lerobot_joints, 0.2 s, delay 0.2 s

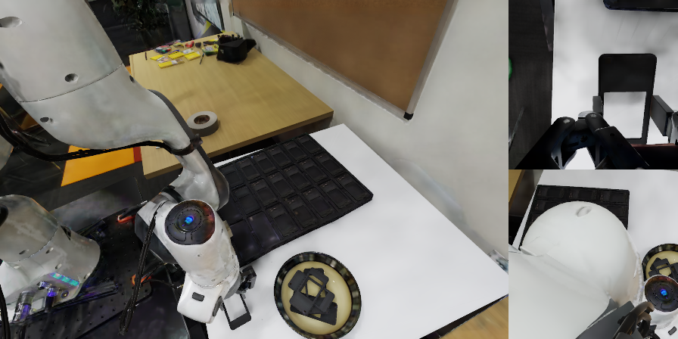R joints -26 27 -9 -148 36 174 26, 304 -276 66, 0 0 -100, 99 -11 0, 51. Camera 304 -496 696, 31 63 -71, 85 -52 -10
{"j1.pos": -26.0, "j2.pos": 26.6, "j3.pos": -8.7, "j4.pos": -148.1, "j5.pos": 35.8, "j6.pos": 174.1, "j7.pos": 25.6, "grip.pos": 58}

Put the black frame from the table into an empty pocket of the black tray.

{"j1.pos": -24.2, "j2.pos": 26.4, "j3.pos": -8.2, "j4.pos": -148.3, "j5.pos": 33.6, "j6.pos": 174.1, "j7.pos": 29.9, "grip.pos": 40}
